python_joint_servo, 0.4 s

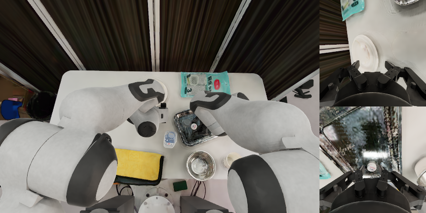R joints 14 19 -10 -141 53 150 0, 451 -196 27, -1 34 -94, -100 -1 0, 48. L joints -17 31 -2 -121 128 163 -99, 567 43 31, 64 1 -77, -77 0 -64, 84. Camera 189 -5 896, 39 0 -92, 1 -100 1
right.servo_j([0.248, 0.340, -0.181, -2.457, 0.930, 2.619, -0.004])
right.gripper.move(0.048)
left.servo_j([-0.304, 0.544, -0.027, -2.118, 2.232, 2.842, -1.723])
left.gripper.move(0.084)

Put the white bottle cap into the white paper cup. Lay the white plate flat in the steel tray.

right.servo_j([0.250, 0.346, -0.181, -2.453, 0.934, 2.622, -0.007])
left.servo_j([-0.291, 0.567, -0.041, -2.097, 2.246, 2.840, -1.735])
left.gripper.move(0.085)
